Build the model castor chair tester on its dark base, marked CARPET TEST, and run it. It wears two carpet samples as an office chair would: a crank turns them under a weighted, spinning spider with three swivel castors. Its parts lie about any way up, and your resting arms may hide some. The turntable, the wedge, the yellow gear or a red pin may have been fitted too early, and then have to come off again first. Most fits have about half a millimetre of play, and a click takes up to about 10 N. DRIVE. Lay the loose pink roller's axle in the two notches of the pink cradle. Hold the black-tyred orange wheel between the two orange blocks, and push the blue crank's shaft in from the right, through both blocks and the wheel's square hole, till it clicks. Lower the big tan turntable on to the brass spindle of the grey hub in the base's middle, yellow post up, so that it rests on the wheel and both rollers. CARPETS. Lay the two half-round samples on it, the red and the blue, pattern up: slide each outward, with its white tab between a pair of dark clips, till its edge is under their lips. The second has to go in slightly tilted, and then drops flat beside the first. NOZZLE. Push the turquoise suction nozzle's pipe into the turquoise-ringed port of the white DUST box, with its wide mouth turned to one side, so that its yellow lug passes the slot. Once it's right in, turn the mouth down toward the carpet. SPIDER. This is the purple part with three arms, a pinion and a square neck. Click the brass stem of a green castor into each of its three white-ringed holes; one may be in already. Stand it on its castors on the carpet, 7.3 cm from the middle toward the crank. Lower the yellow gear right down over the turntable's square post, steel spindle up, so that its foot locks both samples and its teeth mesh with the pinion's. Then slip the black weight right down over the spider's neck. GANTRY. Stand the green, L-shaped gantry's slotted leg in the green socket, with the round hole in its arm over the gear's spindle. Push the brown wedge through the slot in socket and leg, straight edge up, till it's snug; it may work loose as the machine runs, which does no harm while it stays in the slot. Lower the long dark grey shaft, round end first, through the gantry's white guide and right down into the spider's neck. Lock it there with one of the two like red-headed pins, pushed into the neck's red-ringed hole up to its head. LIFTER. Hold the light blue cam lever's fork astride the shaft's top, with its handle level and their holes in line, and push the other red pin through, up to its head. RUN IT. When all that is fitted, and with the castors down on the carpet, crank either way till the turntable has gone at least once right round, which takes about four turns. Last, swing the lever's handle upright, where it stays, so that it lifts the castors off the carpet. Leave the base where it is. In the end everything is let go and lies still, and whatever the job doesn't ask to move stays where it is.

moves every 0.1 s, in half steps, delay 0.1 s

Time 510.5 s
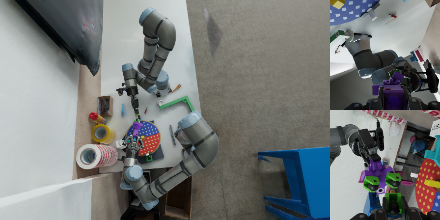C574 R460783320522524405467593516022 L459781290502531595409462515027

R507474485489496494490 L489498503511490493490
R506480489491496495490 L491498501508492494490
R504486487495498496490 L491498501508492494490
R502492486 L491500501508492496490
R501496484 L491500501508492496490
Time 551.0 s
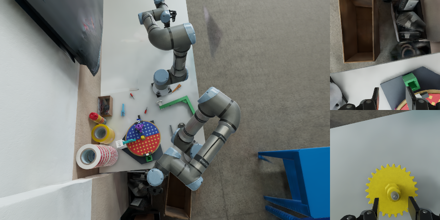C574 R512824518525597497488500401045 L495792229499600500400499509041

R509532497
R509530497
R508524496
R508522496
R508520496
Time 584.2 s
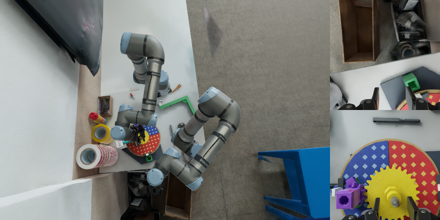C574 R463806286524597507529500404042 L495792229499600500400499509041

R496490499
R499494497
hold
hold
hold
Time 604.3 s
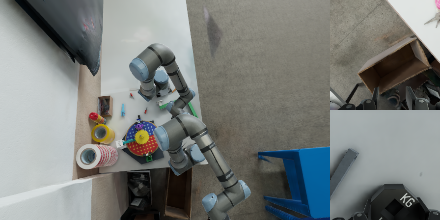C574 R539857313499600500566501575064 L576792174500600500443500418041

R469392511500520500490
R440384517500536500490
R416380522500548500490
R398380518500556500490
R386382515500562500490
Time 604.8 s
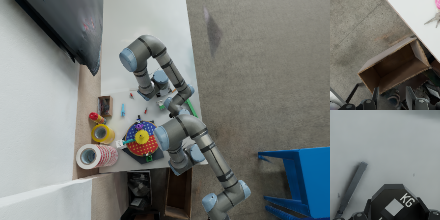C574 R533842315499600500575501566064 L576792174500600500443500418041

R379382506500564500490
R373382498500566500490
R369384490500566500490
R367384483500566500490
R362388478500566500490
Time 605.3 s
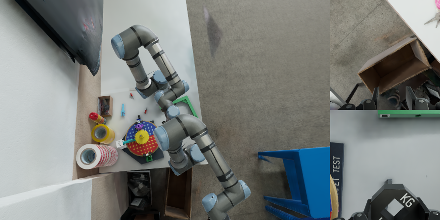C574 R515825315499600501592501538064 L576792174500600500443500418041

R362392473500566500490
R384412476500556500490
R406432479498544499490
R428448484498534499490
R442460486498526499490
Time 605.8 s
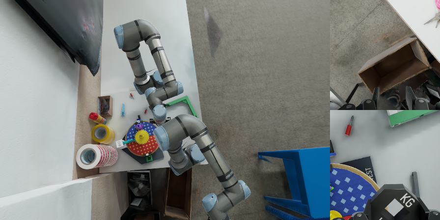C574 R496811312499600501600501508064 L576792174500600500443500418041

R450466486500522500490
R454470488500520500490
R457472489500520500490
R457474489500520500490
R457476489500520500490
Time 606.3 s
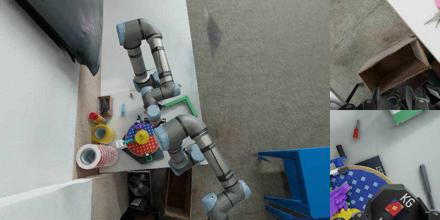C574 R489806310499600501600501496064 L576792174500600500443500418041

R456478488500520500490
R456478488500520500490
R454478488500520500490
R454478488500520500490
R459480489500518500490
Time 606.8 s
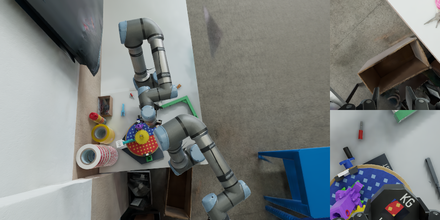C574 R482803308499600501599501486064 L576792174500600500443500418041

R457482491500518500490
R457484491500520500490
R454484492500520500490
R452484491500520500490
R452484491500520500490
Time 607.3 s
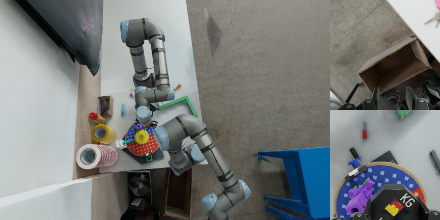C574 R476800307499600501597501476064 L576792174500600500443500418041

R452484491500522500490
R461488492500518500490
R460492494500518500490
R460496494500518500490
R460498494500518500490
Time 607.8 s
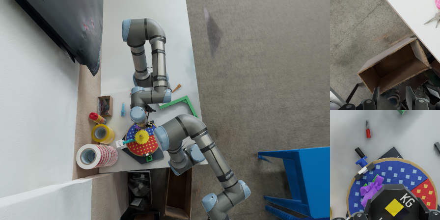C574 R470799306499600502595501468064 L576792174500600500443500418041

R460498494500518500490
R462500494500516500490
R464500495500516500490
R468500496500514500490
R470500495500512500490
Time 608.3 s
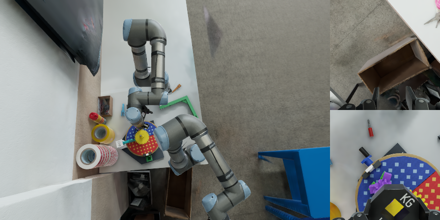C574 R464799305499600502591501459064 L576792174500600500443500418041

R476498497499510502490
R482502497499508502490
R487506496
R490510497
R492512498
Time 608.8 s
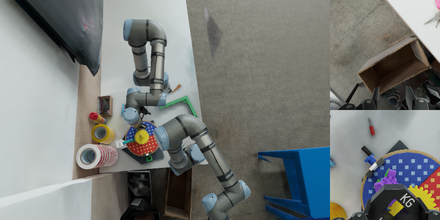C574 R461799304499600502589502454064 L576792174500600500443500418041

R494514500
R496514501
R496512501
R496512501
R497510501
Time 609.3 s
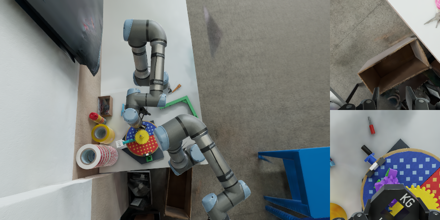C574 R460801304499600502589502454064 L576792174500600500443500418041

R497510501
R498508499
R496508499
R496508499500502500490
R496508501
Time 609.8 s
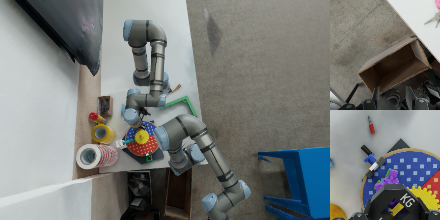C574 R460803304499600502589502454064 L576792174500600500443500418041

R496508501
R497508501
R497508501
R498508499
R498506499
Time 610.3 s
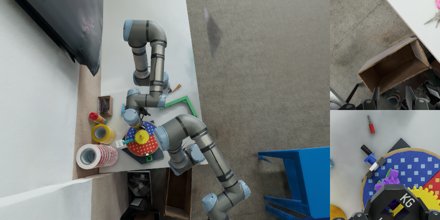C574 R460804304499600502588502453064 L576792174500600500443500418041

R498504499
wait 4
R500502500
R500504500498500499490
R500506500496500499490
R500506500
R502506501494500500490
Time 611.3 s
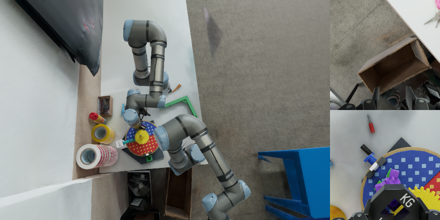C574 R459805304499600502588502453064 L576792174500600500443500418041

R502504501
R502506501
R503506499
R503504499
R503504499
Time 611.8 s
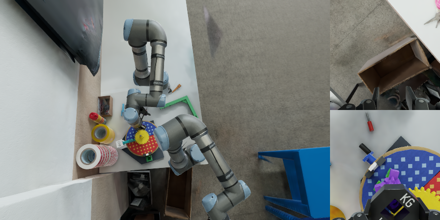C574 R459807304499600499588501452064 L576792174500600500443500418041

R500506500
R500504500
R500506500
R500506500
R500506500
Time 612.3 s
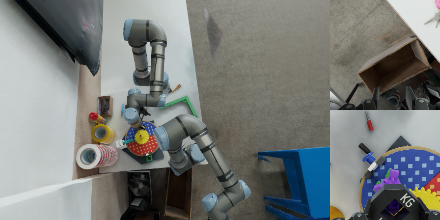C574 R459807304499600499588500452064 L576792174500600500443500418041

R500508500
R500506500
R500508500
R500508500
R500508500
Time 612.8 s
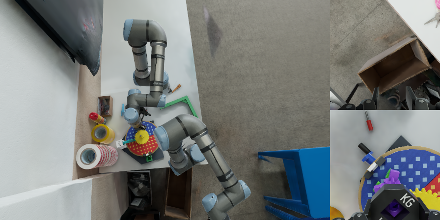C574 R459808304499600499588500452064 L576792174500600500443500418041

R500508500
R500508500
R500508500
R500508500
R500508500
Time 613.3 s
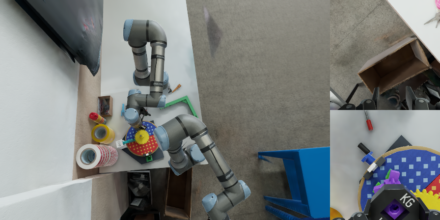C574 R459810304499600499588500452064 L576792174500600500443500418041

R500508500
R500508500
R500508500
R500508500
R500508500
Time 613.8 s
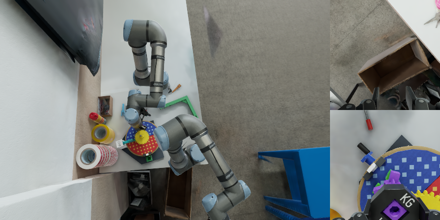C574 R459811304499600499588500452064 L576792174500600500443500418041

R500508500
R500508500
R500508500
R500508500
R500508500
